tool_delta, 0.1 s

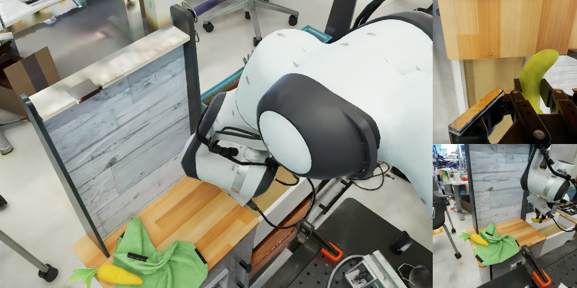R 59 852 599, -10 97 24, -72 -24 65, 27. Camera 910, 0 76 65, 100 0 0

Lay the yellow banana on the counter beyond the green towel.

R536512487496500503473
